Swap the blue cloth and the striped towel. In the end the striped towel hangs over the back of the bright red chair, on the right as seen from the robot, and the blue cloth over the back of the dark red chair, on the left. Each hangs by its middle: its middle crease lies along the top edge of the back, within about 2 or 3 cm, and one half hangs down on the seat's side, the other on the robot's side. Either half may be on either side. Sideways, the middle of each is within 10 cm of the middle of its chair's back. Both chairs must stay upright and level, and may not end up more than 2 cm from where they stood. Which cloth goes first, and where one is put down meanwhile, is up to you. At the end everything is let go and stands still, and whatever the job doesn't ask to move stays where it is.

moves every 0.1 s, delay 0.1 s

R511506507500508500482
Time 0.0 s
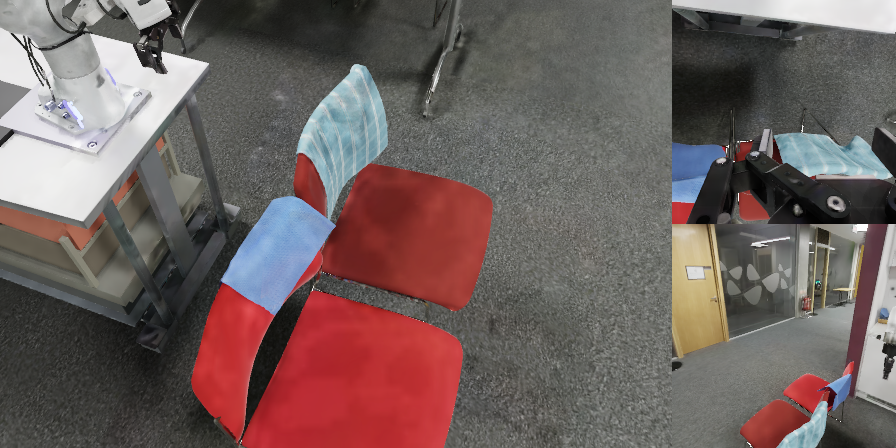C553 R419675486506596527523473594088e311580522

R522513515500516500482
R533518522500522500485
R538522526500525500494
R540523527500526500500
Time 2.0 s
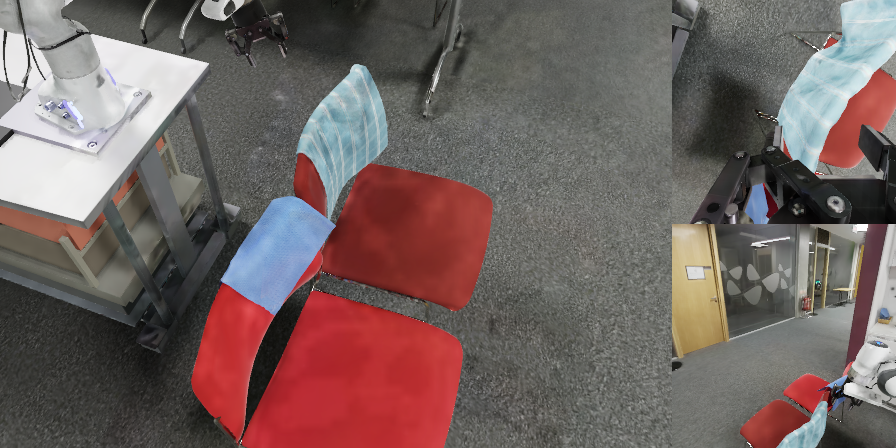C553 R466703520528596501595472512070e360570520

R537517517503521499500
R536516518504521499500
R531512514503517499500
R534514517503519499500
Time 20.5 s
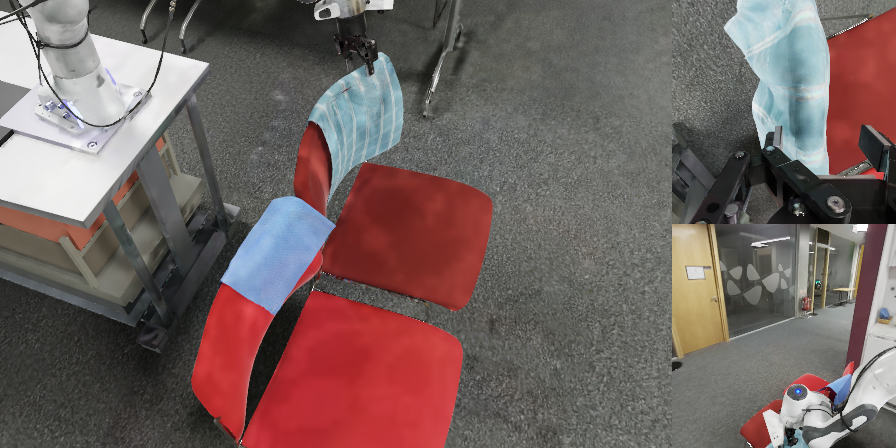C553 R521736552521596481569472433070e409612555

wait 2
R497481504
R493462508
R487445508
R480435506
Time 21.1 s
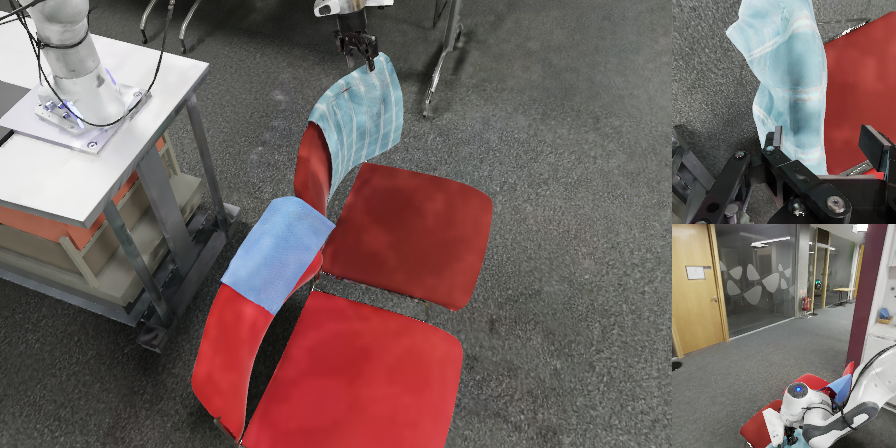C553 R521732553522596482568472433070e407609554

R469436490499495504500
R460442475501491506500e462447476
R457457461501489507500e467451469
R457469455502487508500
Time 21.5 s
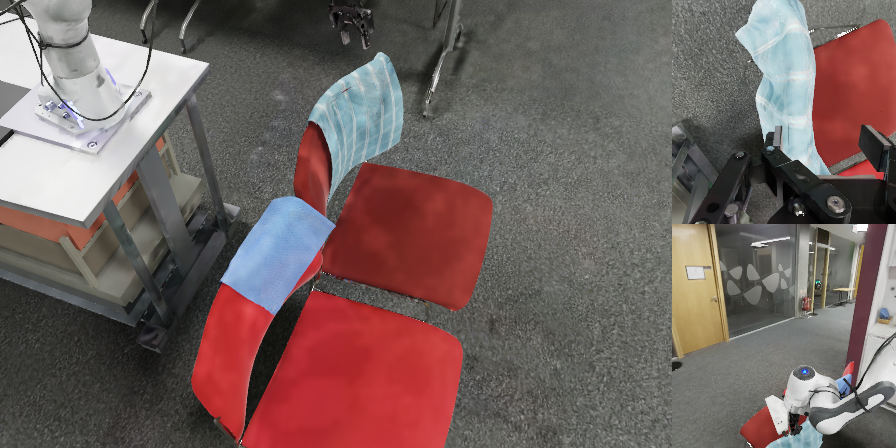C553 R516714552522596484571473434070e399597551

R459479456502487508500
R463484457503487507518
R467486456503486507518
R470486456503486506515
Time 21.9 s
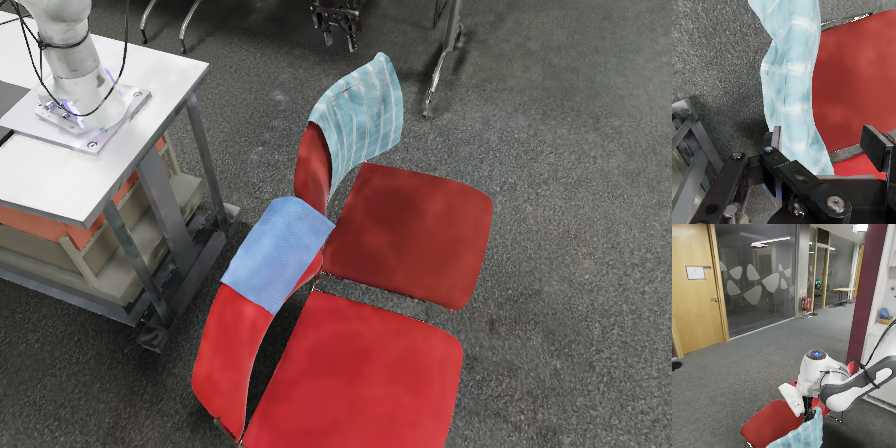C553 R506708540517598490578480441077e393587541

R473488455502486506506
R475490455502486506500
R476492455501486506500
R478495453501485506500
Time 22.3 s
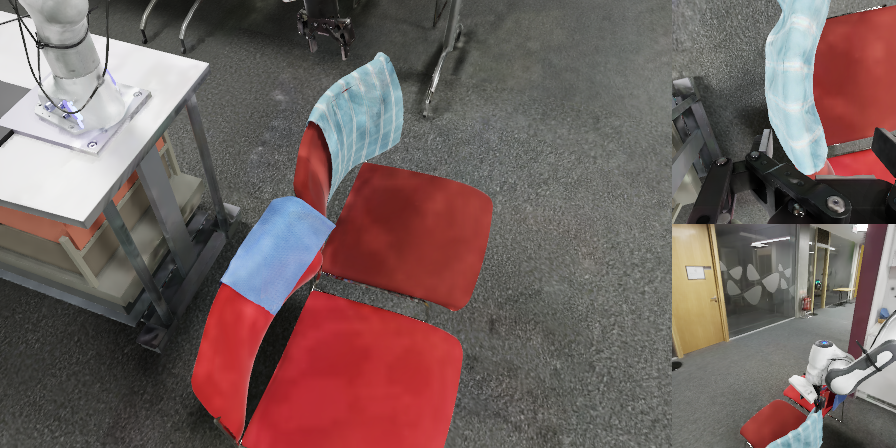C553 R500706526514599495585485449088e390581532

R479497453501485506500
R480499452501486506500
R481500453501486506500
R483500453501486506500
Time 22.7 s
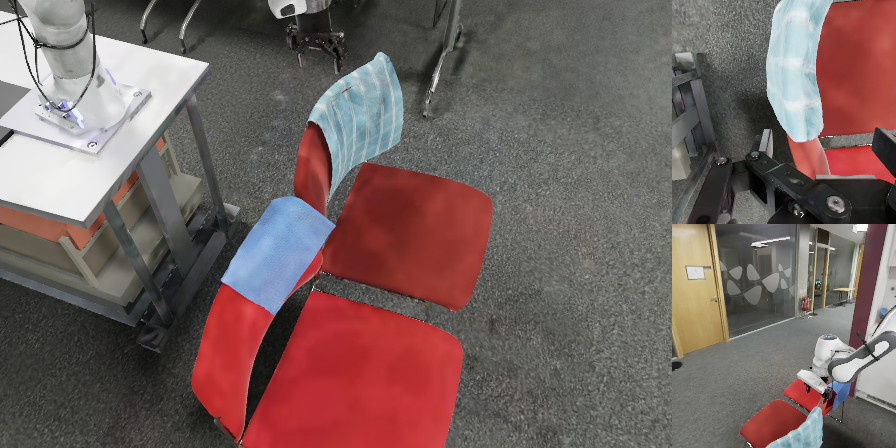C553 R494705512510599497591489460088e389579525

R484500457502487506500
R488499468502490505500
R490499474502491504500
R492499478502492504500
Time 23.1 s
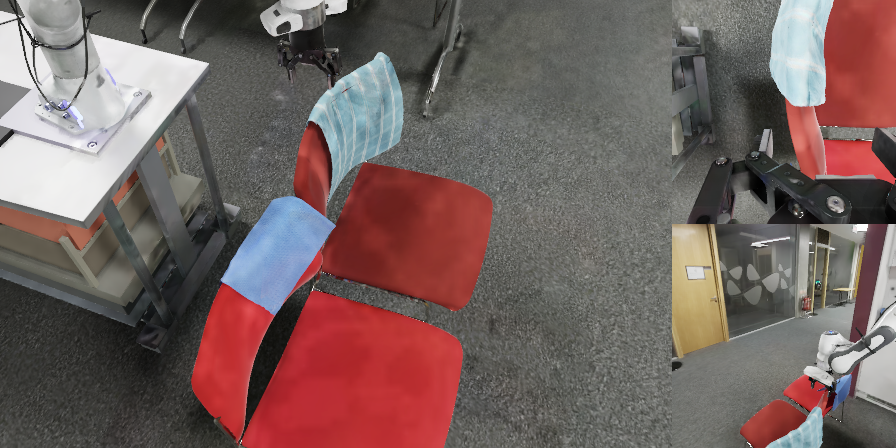C553 R490706500507600499595493470088e389578521

R493499480502492504500
R493499481502493504500
R495499483501494503500
R496498485501495503500
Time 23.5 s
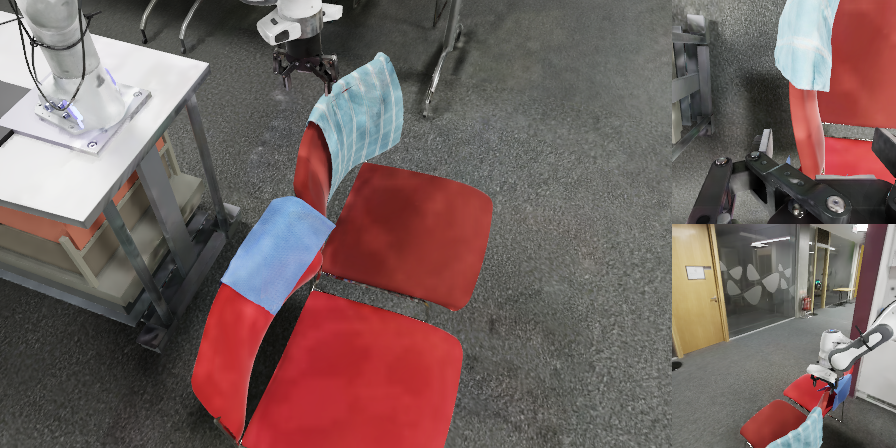C553 R488706494504600500597496475088e389578519

R497498487501496503500
R497498487501496503500
R498498487501496503500
R498498487501496503500
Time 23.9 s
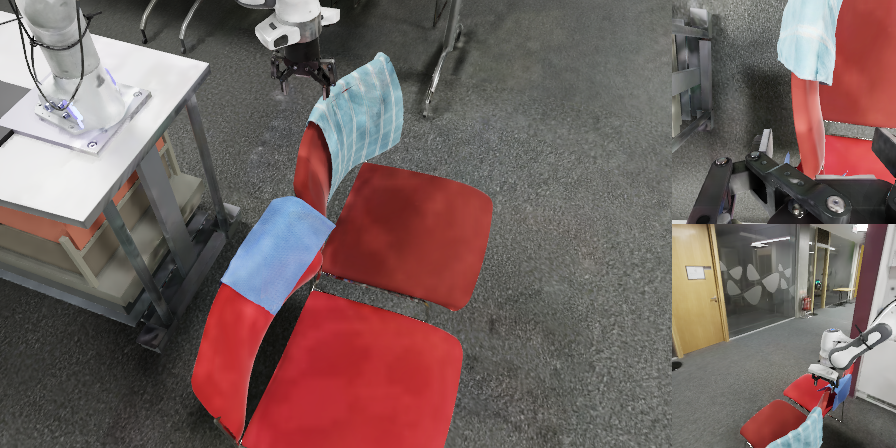C553 R487707491503600500597497478088e389578519

R499498490501497502500
R500498492501497502500
R501497494501498502500
R501497495
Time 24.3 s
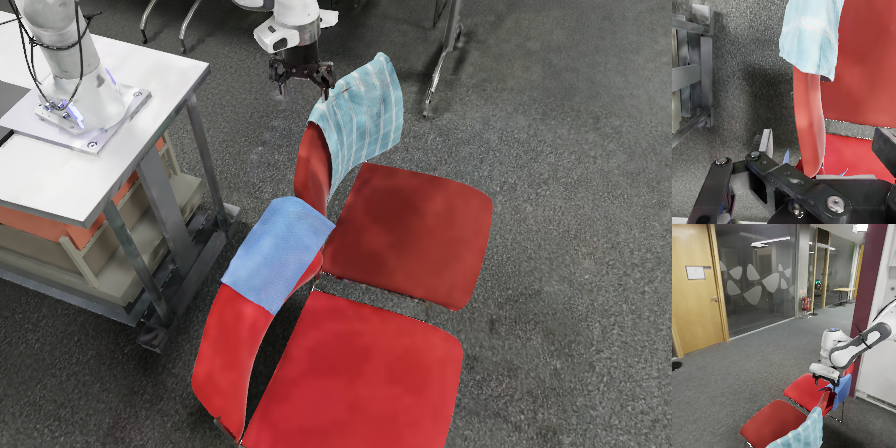C553 R486707489503600500598497480088e389578518

R501497495
R501497495
R502497495
R503498496
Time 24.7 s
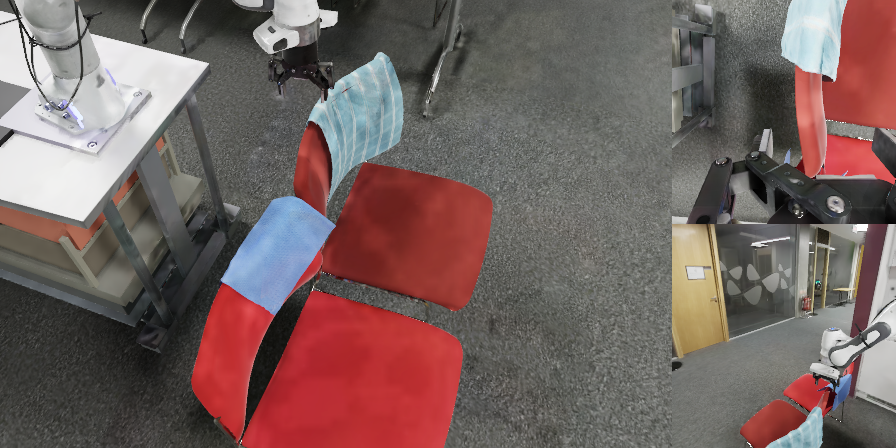C553 R486706489502600501598498480088e389578518

R503500498
R502502499
R502503499
R501504499
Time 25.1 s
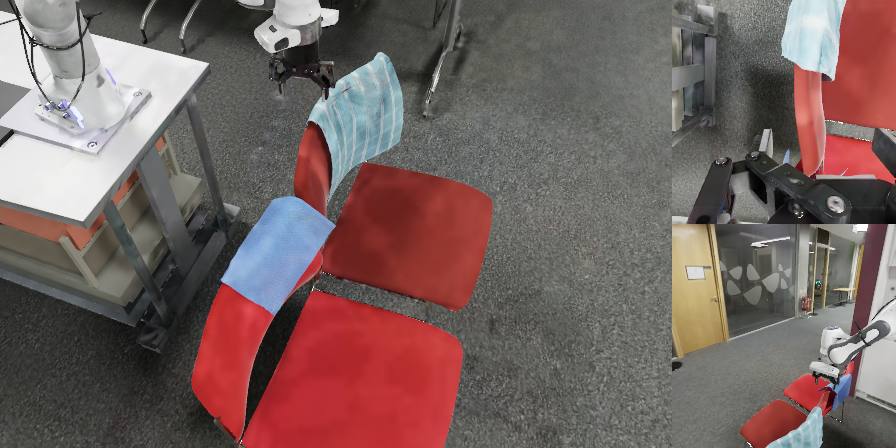C553 R486705488502600502598499481088e389578518

R501503499
R501502500
hold
hold
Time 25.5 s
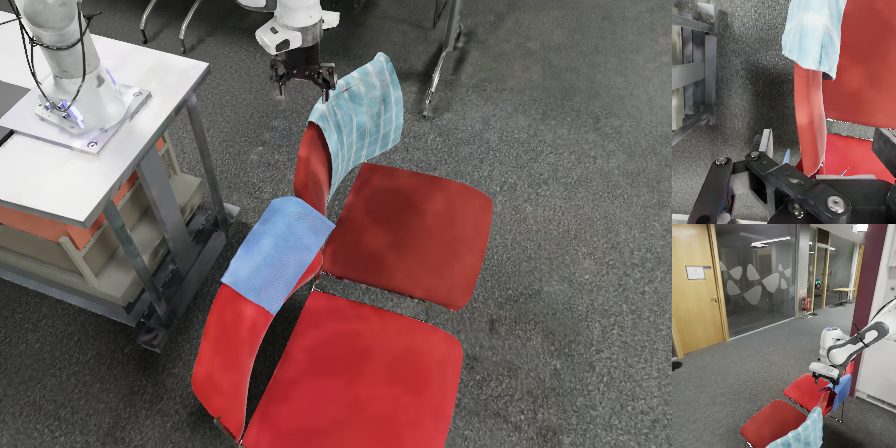C553 R487706488501600501598499481088e390579518

hold
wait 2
R496501486500502500500
R492503471500503500500
R489505458500504500500
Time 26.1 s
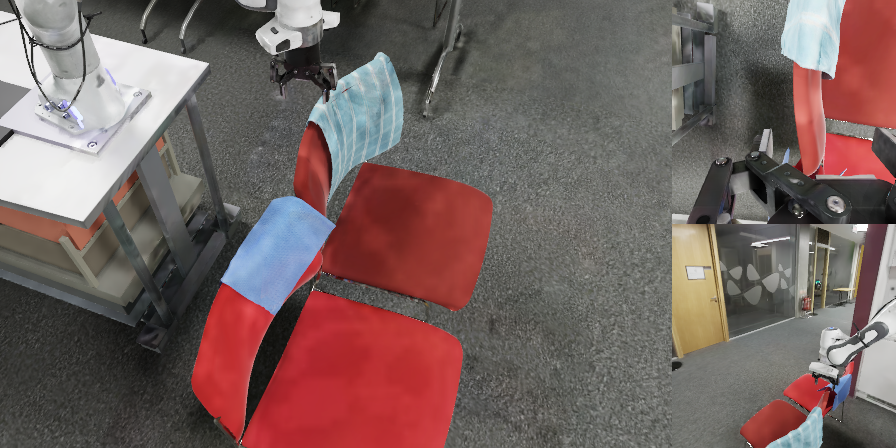C553 R487706487501600501598499480088e390579518

R490505465500503500500
R489506463500504500500
R489506463500504500500
R488507458500504500500
